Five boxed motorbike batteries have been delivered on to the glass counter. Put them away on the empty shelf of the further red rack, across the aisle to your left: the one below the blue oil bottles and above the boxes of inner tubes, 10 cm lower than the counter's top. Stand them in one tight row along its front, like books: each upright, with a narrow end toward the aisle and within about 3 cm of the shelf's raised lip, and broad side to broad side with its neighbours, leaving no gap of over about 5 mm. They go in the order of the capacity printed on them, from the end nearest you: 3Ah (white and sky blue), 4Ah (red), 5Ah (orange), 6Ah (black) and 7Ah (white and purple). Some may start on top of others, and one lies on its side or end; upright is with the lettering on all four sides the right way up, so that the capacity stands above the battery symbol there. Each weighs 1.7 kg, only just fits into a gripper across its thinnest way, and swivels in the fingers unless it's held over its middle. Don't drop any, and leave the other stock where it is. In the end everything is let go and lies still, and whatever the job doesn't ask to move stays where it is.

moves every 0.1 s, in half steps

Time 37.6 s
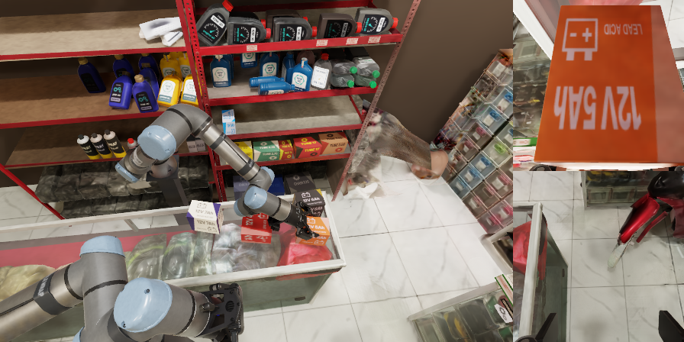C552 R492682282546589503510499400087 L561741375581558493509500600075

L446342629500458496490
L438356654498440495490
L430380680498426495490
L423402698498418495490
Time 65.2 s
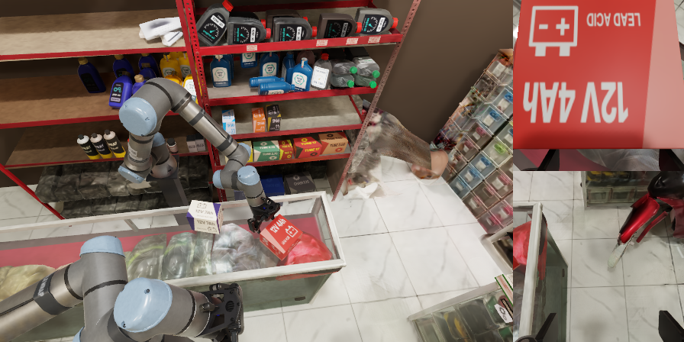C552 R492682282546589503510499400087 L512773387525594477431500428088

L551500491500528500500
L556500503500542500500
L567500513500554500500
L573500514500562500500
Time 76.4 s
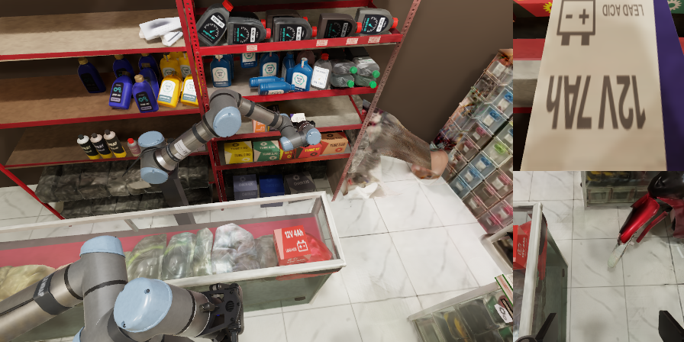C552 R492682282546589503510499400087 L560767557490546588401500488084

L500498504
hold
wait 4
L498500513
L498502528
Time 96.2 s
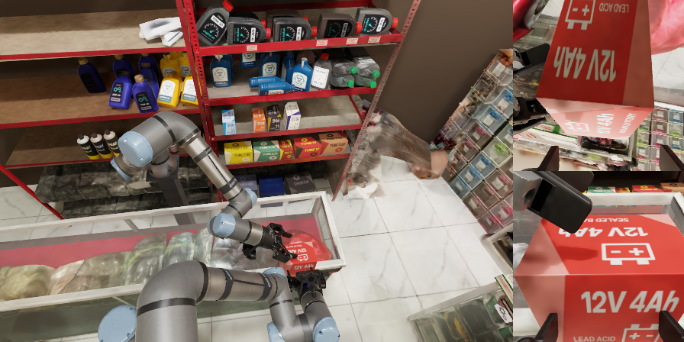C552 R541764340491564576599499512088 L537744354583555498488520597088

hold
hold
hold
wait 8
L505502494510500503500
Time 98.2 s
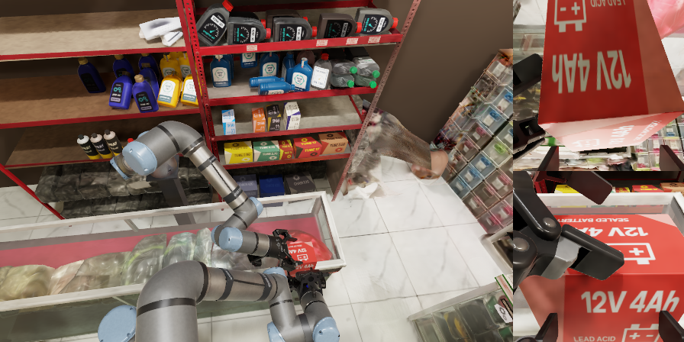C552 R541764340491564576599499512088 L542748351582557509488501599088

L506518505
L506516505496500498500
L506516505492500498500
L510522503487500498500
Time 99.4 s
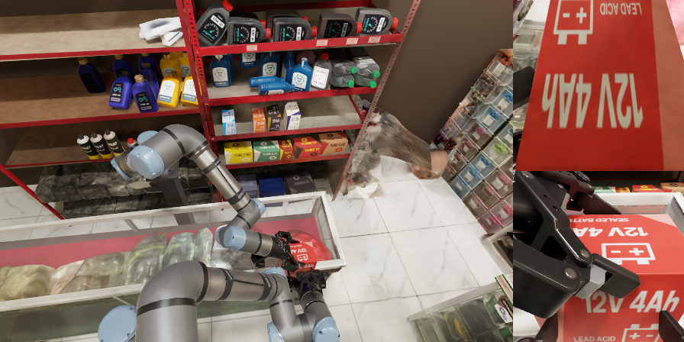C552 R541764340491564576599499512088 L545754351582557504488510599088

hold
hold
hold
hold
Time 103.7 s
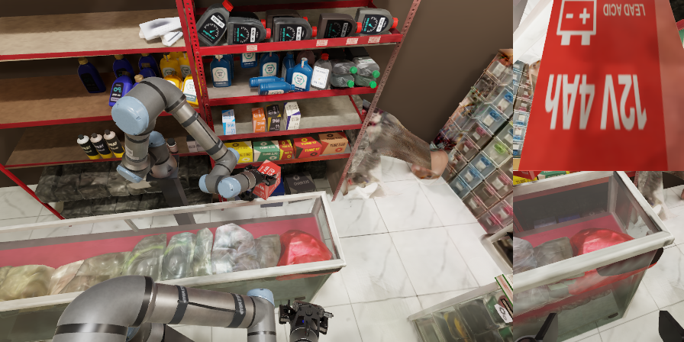C552 R539744306515574566598500478088 L513750453550553568418503557084

R498494490 L421520740504452497490
R498498495 L421526740505452498490
L423528741505452498490
L423532741504450500490
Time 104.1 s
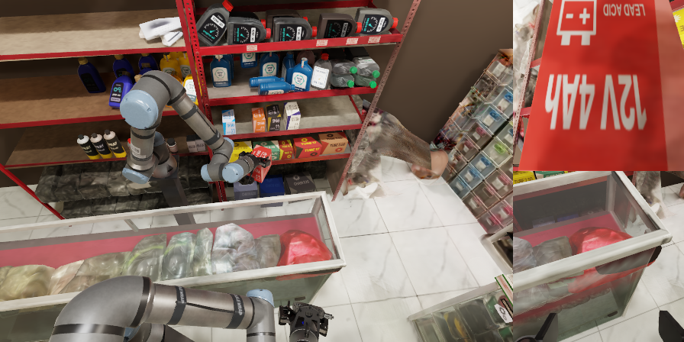C552 R538744305515574565597500477088 L504754481536552578408503540084

L424534739504450500490
L422540738504448500490
L422544738506446501490
L424546734505442503490
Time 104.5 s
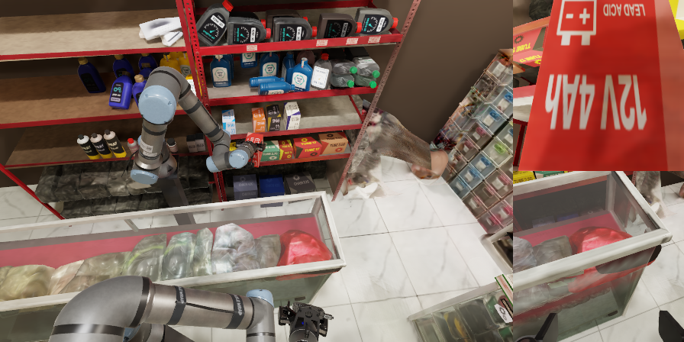C552 R538744304515574565597500477088 L495759510518551584402502520084

L425548732505440503490
L431546715505444503490
L439542697504450502490
L452534662504462500490
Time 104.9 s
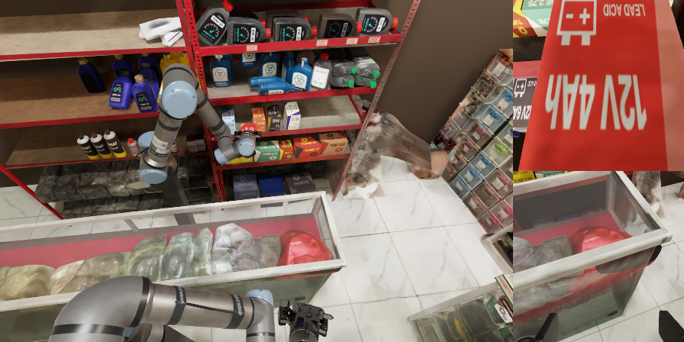C552 R538744304515574565597500477088 L487765536497550587400500497084

L465528632503474499490
L476516591503486499490
L485508557503492499490
L493502532
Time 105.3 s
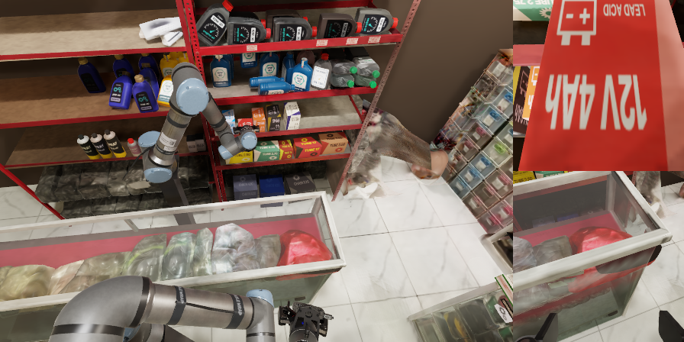C552 R538744304515574565597500477088 L483769548490549587401499489084

L497498516
L500496509
L501494507
L500494504
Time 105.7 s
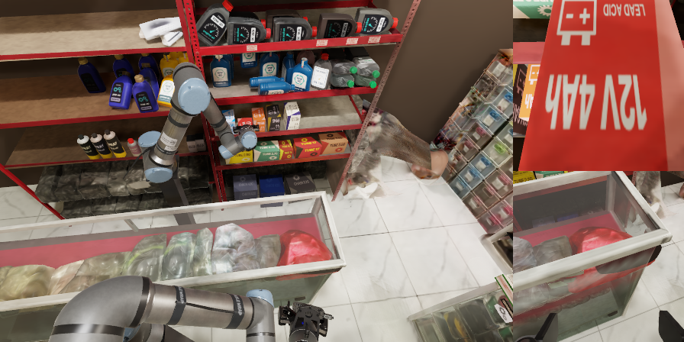C552 R538744304515574565597500477088 L483769549490549587401500488084

L501494503
L499496502
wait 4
L498500513
L498502528
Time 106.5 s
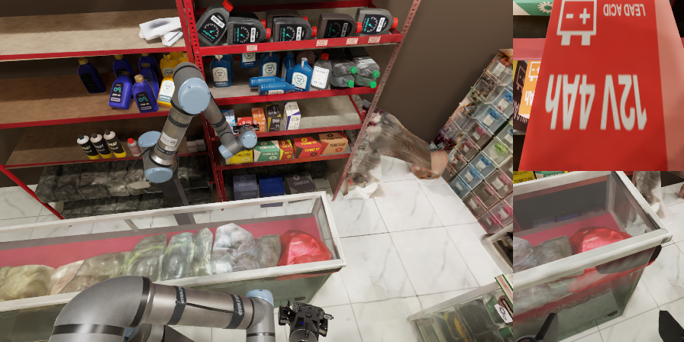C552 R538744304515574565597500477088 L483768550490548587401500488084

L493504556
L490508580
L489510606
L486510624
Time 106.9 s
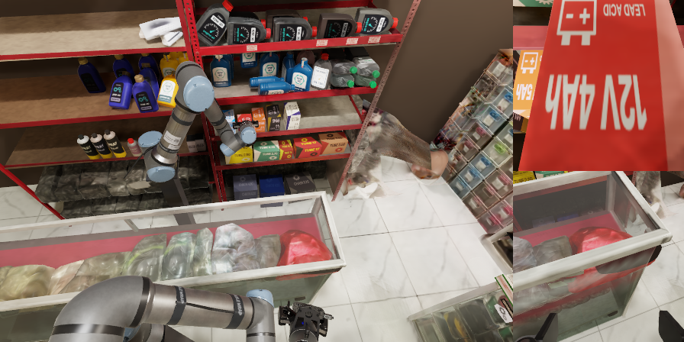C552 R538744304515574565597500477088 L482768559490548587401500488084

L485510635
L483508641
L484508634
L484506628
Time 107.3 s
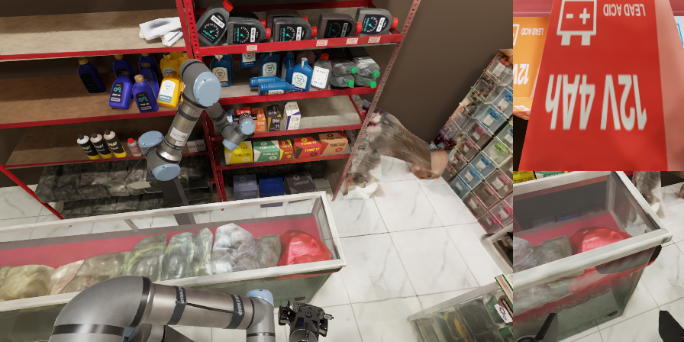C552 R538744304515574565597500477088 L480769573489548587401500488084

L486506607
L490506589
L494514564496500500490
L496524545491500500490
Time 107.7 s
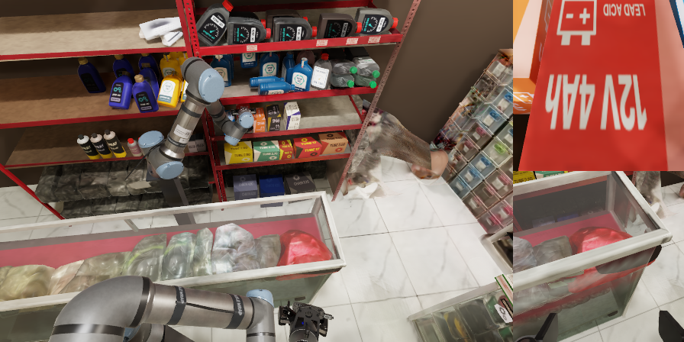C552 R538744304515574565597500477088 L478769586489549587401500488084

L497538534486500497490
L498550528481500498490
L498554523481500498490
L499556520481500498490
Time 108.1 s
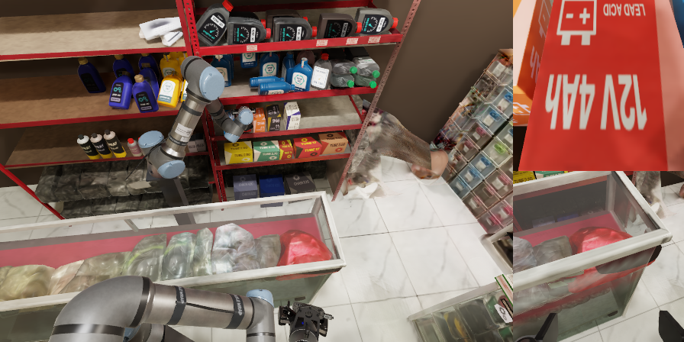C552 R538744304515574565597500477088 L478774590490554584401500488084

L500550513485500499490
L500546509489502499490
L499534506494502499514
L500524504
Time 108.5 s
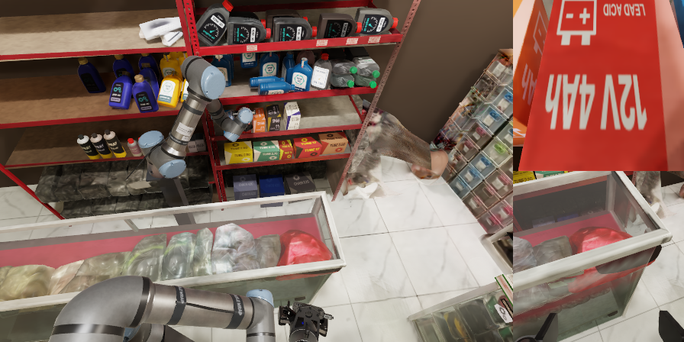C552 R538744304515574565597500477088 L478779591490558581401500488084

L501514503
L501510503
L502506501
L501510498
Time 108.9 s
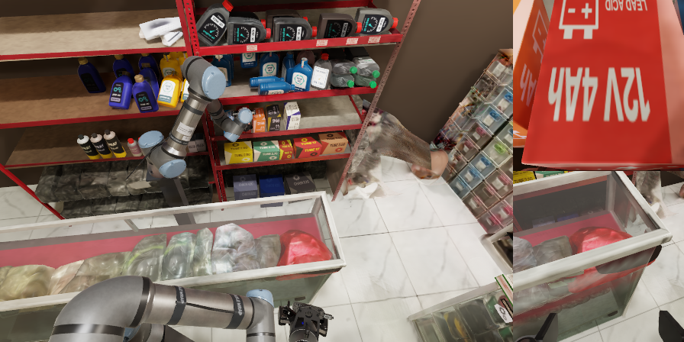C552 R538744304515574565597500477088 L478779592491558581401500488088

L501510498
L501508498
L501504498
hold
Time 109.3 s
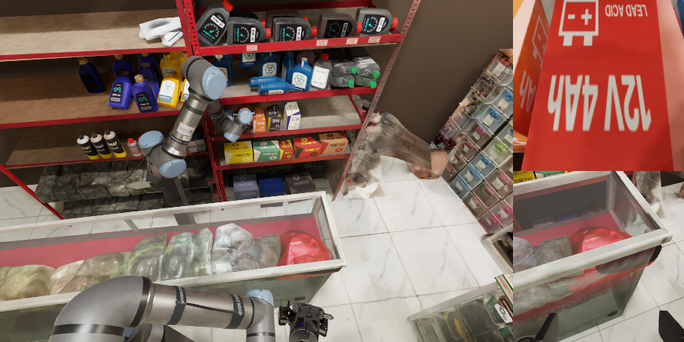C552 R538744304515574565597500477088 L478780592491558581401500489088

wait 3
L502486481
L503472462
L507454435
L509438413
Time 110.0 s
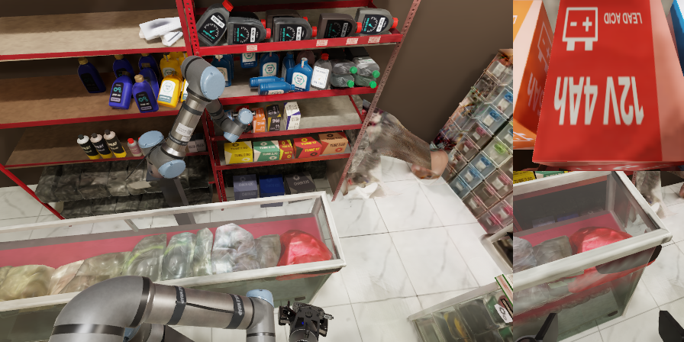C552 R538744304515574565597500477088 L478778588491559580401500488088

L522440417
L533446427
L575456446502498505500
L617462461503498508500
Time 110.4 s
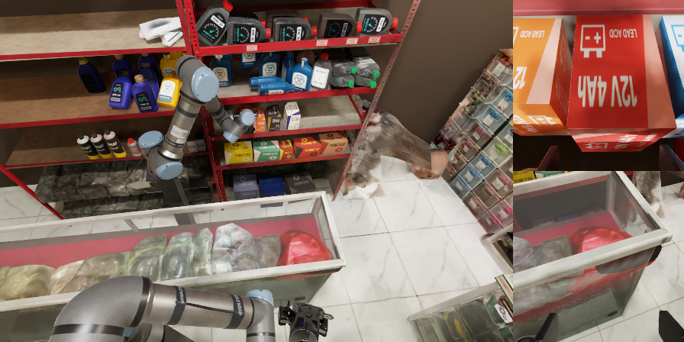C552 R538744304515574565597500477088 L482772579490559580401499488088

L665468476506498514500
L700470486506500519500
L721476494507500521500
L735478501508500524500
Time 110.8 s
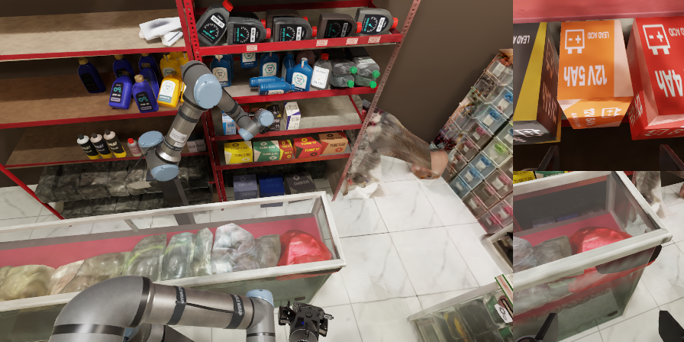C552 R538744304515574565597500477088 L504769578485556581401492488088

L741480508508500524500
L743480514509500527500
L743478523510500529500
L739478530511500532500
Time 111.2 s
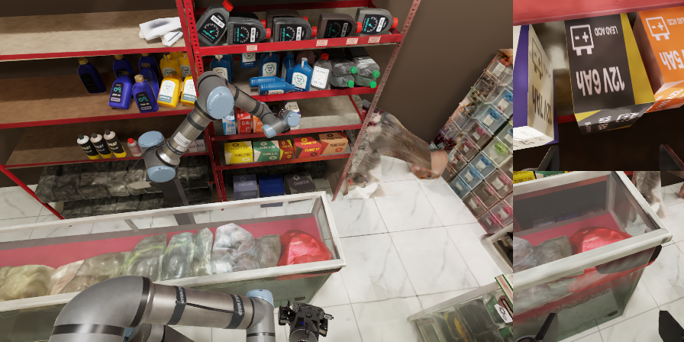C552 R538744304515574565597500477088 L534767580479551583403482487088

L714478544513498537500
L689480554515498543500
L633494560512498539500
L587508563511500537500
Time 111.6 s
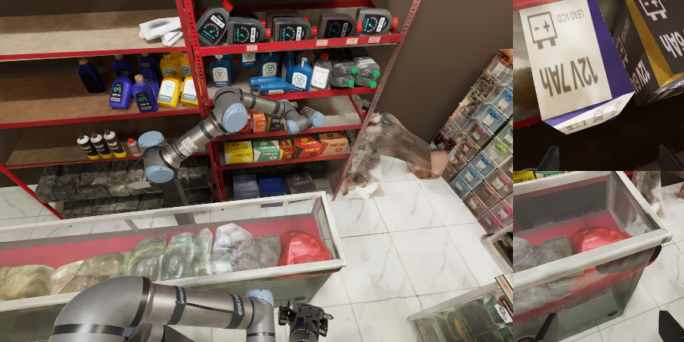C552 R538744304515574565597500477088 L557765586471543585407467485088

L543530568507500526500
L513548573506500516500
L495556575503500508500
L487558572
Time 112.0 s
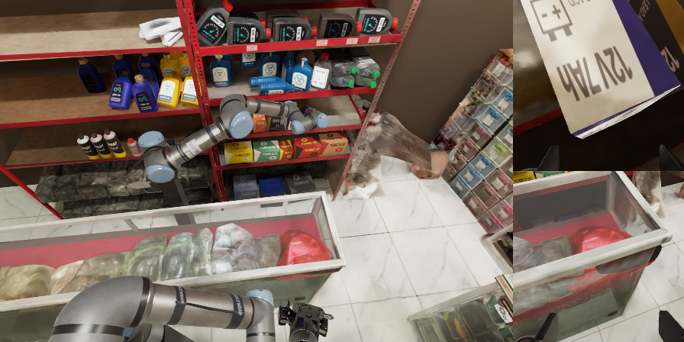C552 R538744304515574565597500477088 L560770594467538586410459484088

L489542555
L491528536
L495514520
L497506510
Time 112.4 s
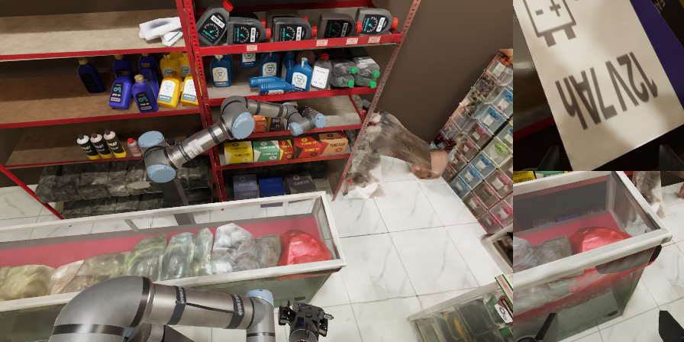C552 R538744304515574565597500477088 L559775599467538586410459484088

L499502506
hold
hold
hold
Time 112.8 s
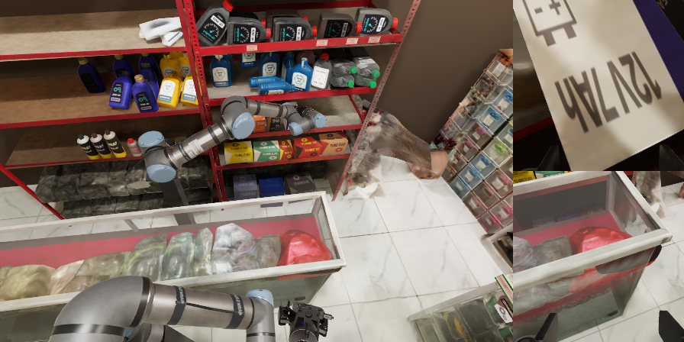C552 R538744304515574565597500477088 L559775600467538587410459484088

hold
L490500497
L480500495
L470500494
L465494494
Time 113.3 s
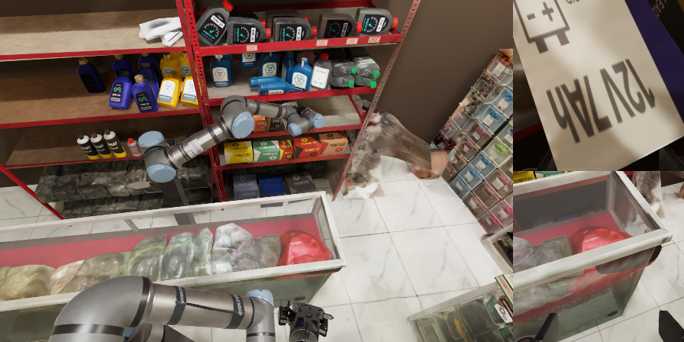C552 R538744304515574565597500477088 L558776600467538587410459484088

L461494494
L460494496
L458496495
L457498497
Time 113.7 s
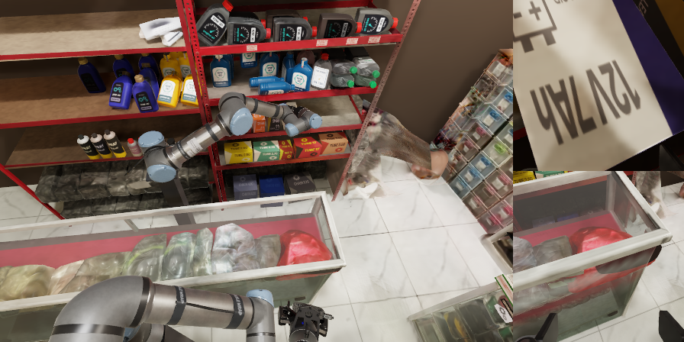C552 R538744304515574565597500477088 L553775599468538587410460484088

L460498496
L462498497
L466498497
L468498498
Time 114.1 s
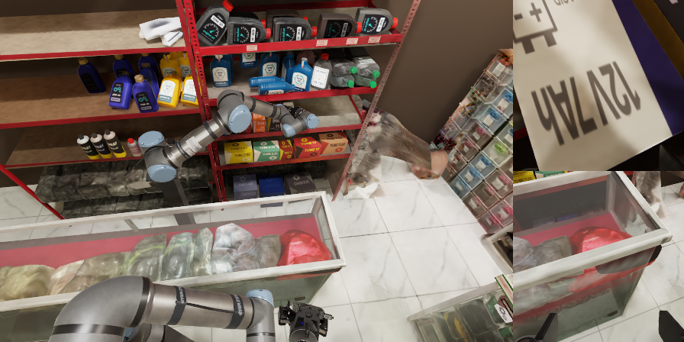C552 R538744304515574565597500477088 L548775599468538587410460484088

L472498498
L472498498
L474498498
L475498497
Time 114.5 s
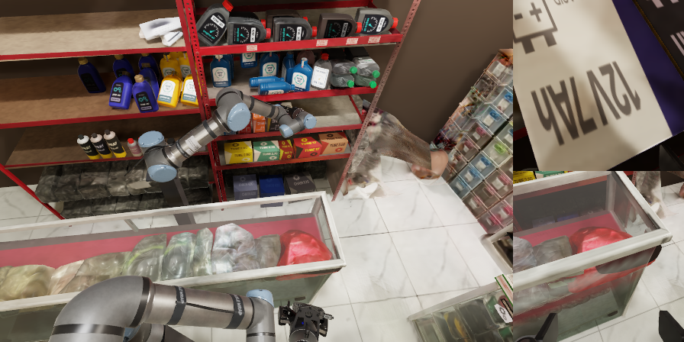C552 R538744304515574565597500477088 L545775599468538587410460484088

L475498497
L475498497
L476498499
L476498499
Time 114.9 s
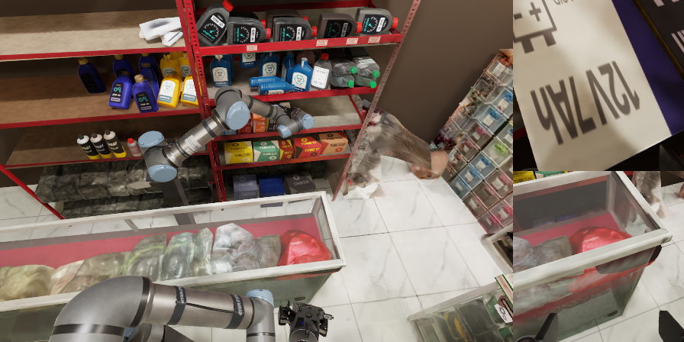C552 R538744304515574565597500477088 L543775598468538587410460484088

L476498499
L477498498
L479498498
L479498498
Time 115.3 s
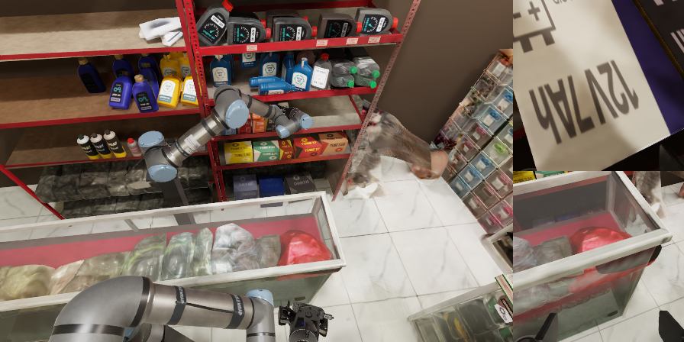C552 R538744304515574565597500477088 L540775598468538587410460484088

L480500499
L480500499
L480500499
L480500499
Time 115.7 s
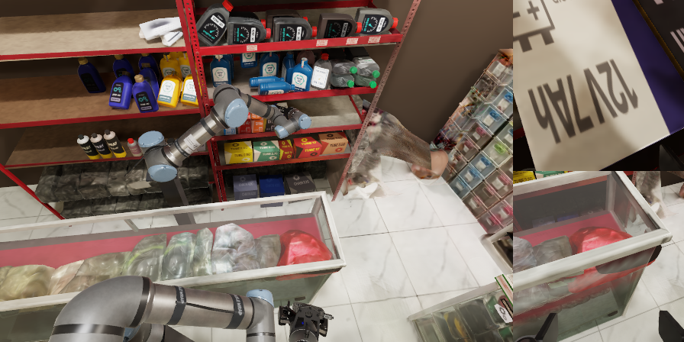C552 R538744304515574565597500477088 L538775598468538587410460484088

L480500499
L480500499
L480500499
L482500500
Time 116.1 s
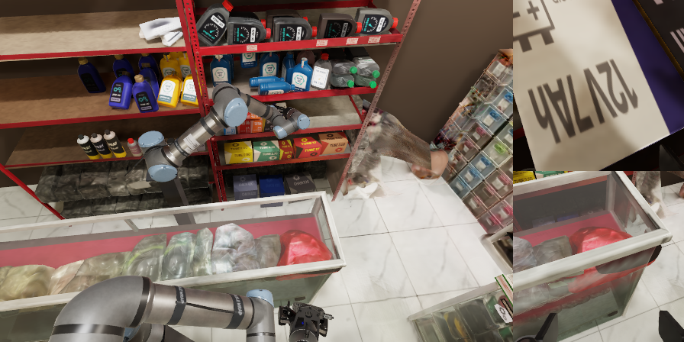C552 R538744304515574565597500477088 L537775598468538587410460484088

L482500500
L482500500
L482500500
L482500500
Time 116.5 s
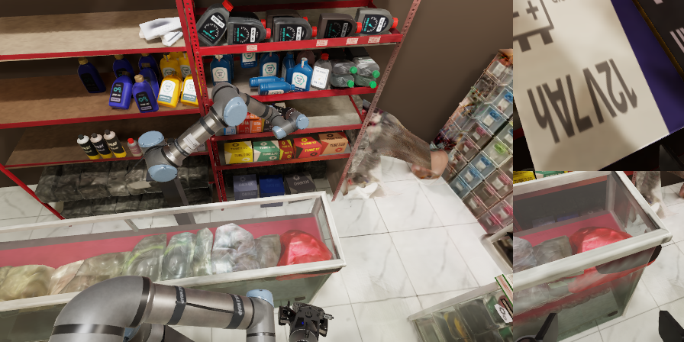C552 R538744304515574565597500477088 L535775597468538587410460484088

L482500500
L482502500
L482502500
L482502500
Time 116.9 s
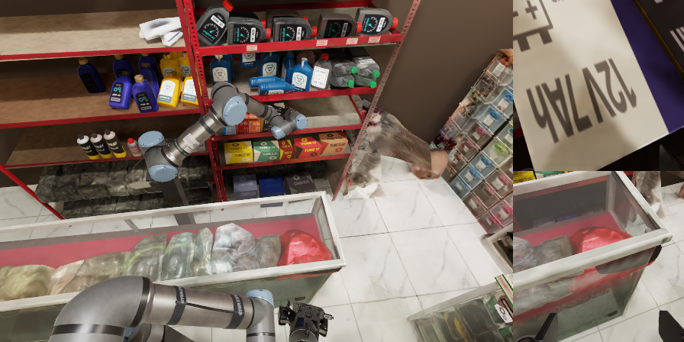C552 R538744304515574565597500477088 L534774597468538587410460484088

L482502500
L480502499
L480502499
L480502499
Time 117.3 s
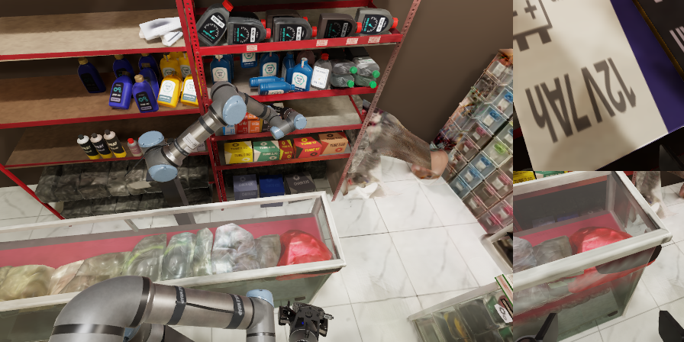C552 R538744304515574565597500477088 L532774597468538587410460484088

L480502499
L480502499
L483502498
L483502498
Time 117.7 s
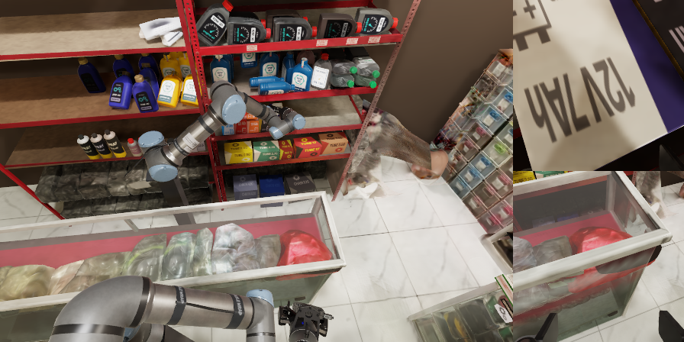C552 R538744304515574565597500477088 L531774597468538587410460484088

L487502500
L500500500500500500500
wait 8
L496498500
L496498500501498503500
L491498500
L489498499
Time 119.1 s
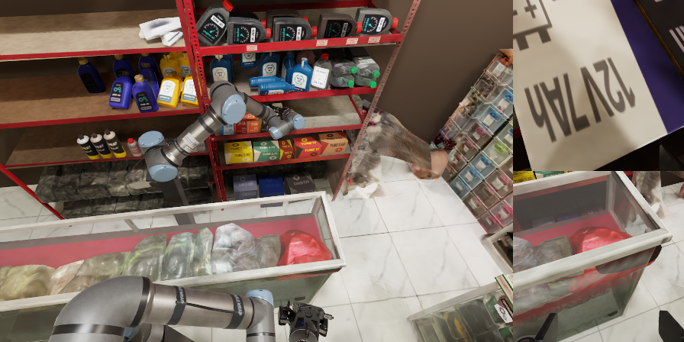C552 R538744304515574565597500477088 L531774597468538587410461484088

L489498499
L487500500
L489500499
L489500499
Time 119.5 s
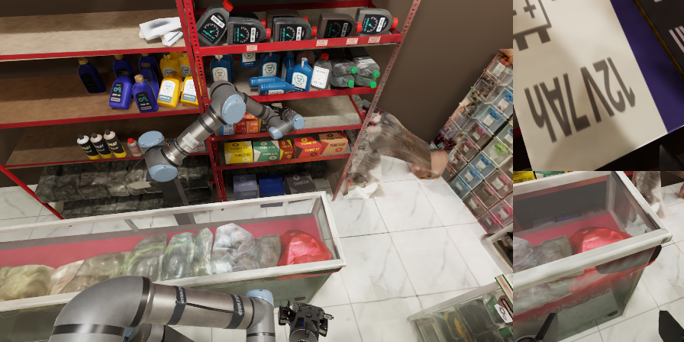C552 R538744304515574565597500477088 L530774597468538587410460484088

L497498501
L504498502
L510498503
L514496503
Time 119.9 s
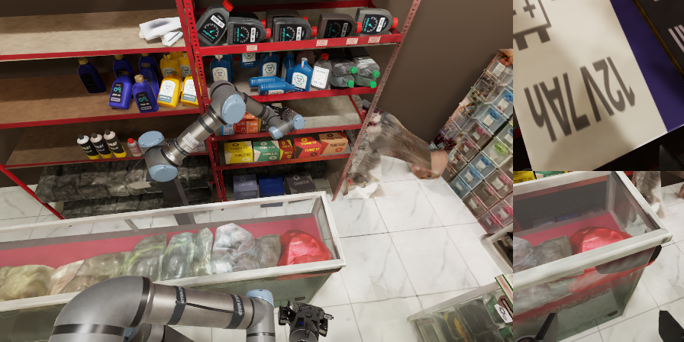C552 R538744304515574565597500477088 L530774597467538587410460483088

L514496503
L514490494
L515484483
L518478473
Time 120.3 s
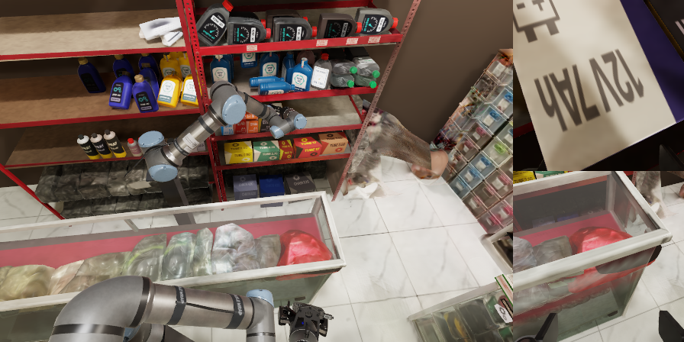C552 R538744304515574565597500477088 L532774597467538586410460483088

L516474472
L513476478
L510482485
L507488490
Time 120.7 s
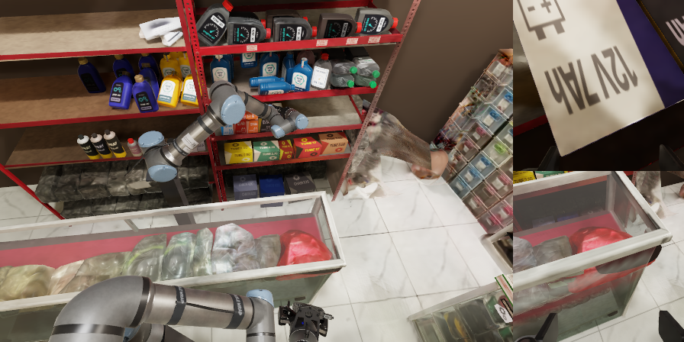C552 R538744304515574565597500477088 L533772594467538586410459483088

L505490494
L503492495
L502494496
L502494496
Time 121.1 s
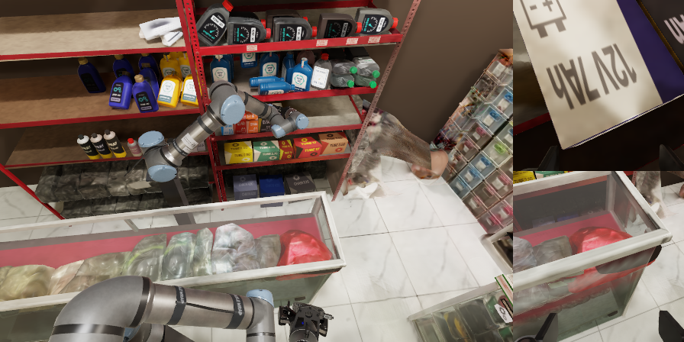C552 R538744304515574565597500477088 L534771594467538587410459483088

L501496498
hold
hold
hold
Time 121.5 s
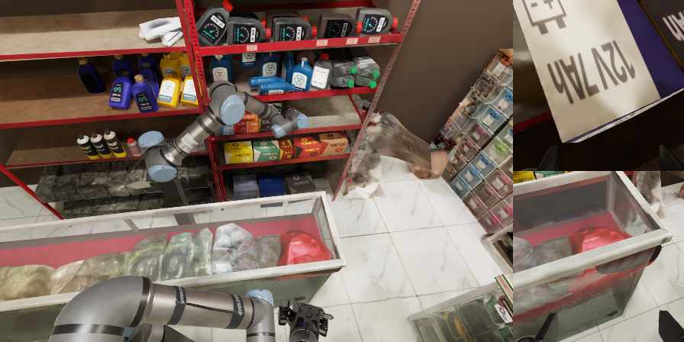C552 R538744304515574565597500477088 L534770594467538587410460483088

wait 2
L502494481
L506486461
L508470415498500499500
L509454376499502497500
L489446339496502489500
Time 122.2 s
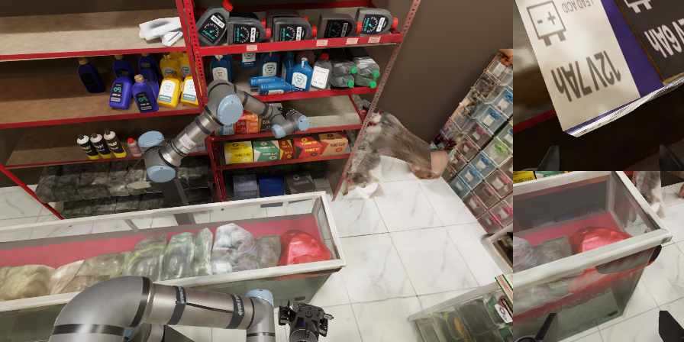C552 R538744304515574565597500477088 L534767585467538587410460484088

L470440314495502482500
L436446307494502471500
L410450305493502463500
L386458309492502456500
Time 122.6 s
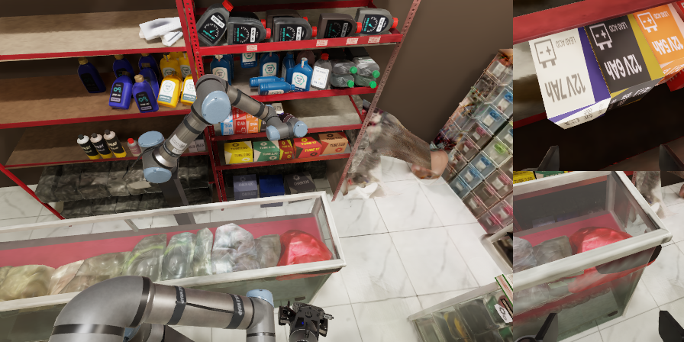C552 R538744304515574565597500477088 L529761563472543586406469485088

L372462311491502451500
L369466321491502451500
L368470327491502451500
L388476354492502458500
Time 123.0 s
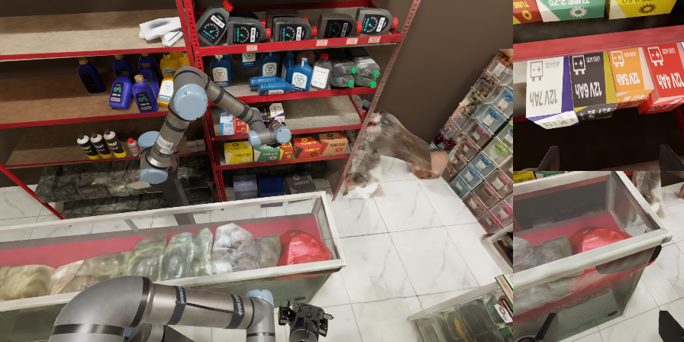C552 R538744304515574565597500477088 L513756541482550585402488487088

L407480381492502465500
L437486420495502478500
L462492450498502486500
L479496474499500493500
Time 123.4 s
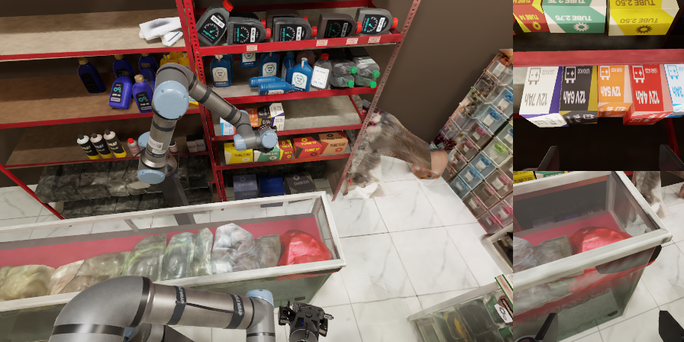C552 R538744304515574565597500477088 L505754530489554584401498488088

L491498487
L496500494
hold
hold
